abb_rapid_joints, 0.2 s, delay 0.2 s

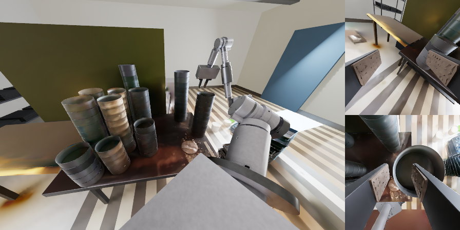R joints 123 -37 -44 -83 39 133 15, 510 -750 523, 31 -18 -93, -55 -83 -2, 36. L joints 132 127 -77 -136 1 28 -8, 437 431 262, 93 -2 -38, 10 -95 31, 78. Torso joints 260. Base. Head -40 32. Camera 62 -36 747, 64 -55 -54, -65 -76 1
T_ROB_R: MoveAbsJ [122.6,-37.2,-44.5,-82.7,39.2,133.3,15.1], vmax, fine, tool0;
T_ROB_R: g_MoveTo 35.8;
T_ROB_L: MoveAbsJ [131.5,126.7,-77.4,-136.5,0.6,28.0,-8.1], vmax, fine, tool0;
T_ROB_L: g_MoveTo 78.0;
Set_torso [260.5];
Set_base [0.0,0.0,0.0];
Set_head [-40.0,32.0];

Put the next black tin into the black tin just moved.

T_ROB_R: MoveAbsJ [121.9,-38.4,-44.4,-83.6,39.2,132.6,15.4], vmax, fine, tool0;
T_ROB_R: g_MoveTo 36.4;
